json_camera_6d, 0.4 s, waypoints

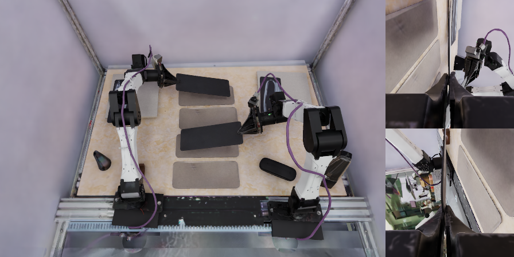R 198 9 981, -96 18 21, 27 47 84, 2. L -75 -229 1127, 95 -10 28, 20 -49 -85, 2. Camera 984, -4 -49 -87
{"right": {"position": [0.198, 0.009, 0.981], "rotation": [-0.047, -0.866, 0.498, 0.273, 0.469, 0.840], "gripper": 0.002}, "left": {"position": [-0.075, -0.229, 1.127], "rotation": [-0.222, -0.867, 0.446, 0.202, -0.488, -0.849], "gripper": 0.002}}

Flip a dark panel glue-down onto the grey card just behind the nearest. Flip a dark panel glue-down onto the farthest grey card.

{"right": {"position": [0.199, 0.019, 0.998], "rotation": [-0.048, -0.874, 0.483, 0.281, 0.452, 0.846], "gripper": 0.000}, "left": {"position": [-0.075, -0.224, 1.141], "rotation": [-0.223, -0.875, 0.431, 0.202, -0.473, -0.857], "gripper": 0.000}}
